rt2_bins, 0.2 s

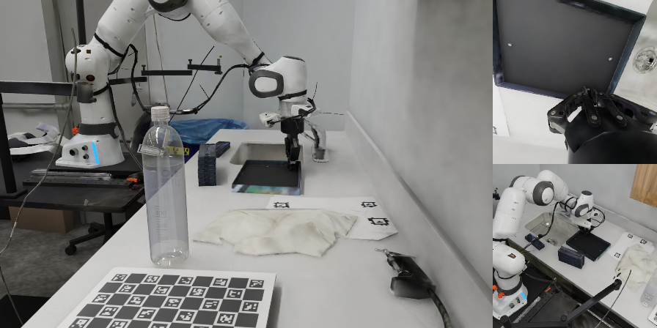R 649 -25 20, 0 0 -100, -18 98 0, 17. Camera 635 -1264 387, -10 95 -28, 99 11 -1

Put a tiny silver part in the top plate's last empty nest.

0 128 128 130 128 128 128 210
